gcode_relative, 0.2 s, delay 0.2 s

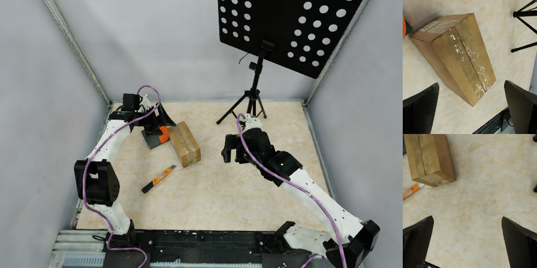R 284 -113 261, 72 33 -61, 23 -94 -23, 89. L 441 172 195, 47 -57 -67, 4 -75 66, 83. Camera -111 -12 986, 54 3 -84, 1 -100 -3

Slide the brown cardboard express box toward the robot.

T2 G91 G1 X14.9 Y9.9 Z-9.0 A-2.7 B3.7 C1.0 S76.4
